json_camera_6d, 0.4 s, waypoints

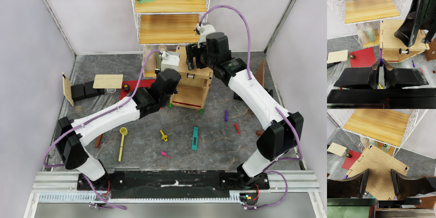R 132 -212 886, -32 -49 81, 93 -33 17, 70. L 26 -121 852, 19 -63 75, 98 16 -12, 9. Camera 955, -3 -50 -87
{"right": {"position": [0.132, -0.212, 0.886], "rotation": [-0.186, -0.805, -0.563, 0.928, -0.333, 0.168], "gripper": 0.070}, "left": {"position": [0.026, -0.121, 0.852], "rotation": [0.047, -0.756, -0.653, 0.980, 0.161, -0.115], "gripper": 0.009}}

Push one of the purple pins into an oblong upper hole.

{"right": {"position": [0.131, -0.202, 0.894], "rotation": [-0.218, -0.820, -0.530, 0.918, -0.357, 0.175], "gripper": 0.070}, "left": {"position": [0.022, -0.106, 0.849], "rotation": [0.043, -0.762, -0.646, 0.976, 0.169, -0.134], "gripper": 0.000}}
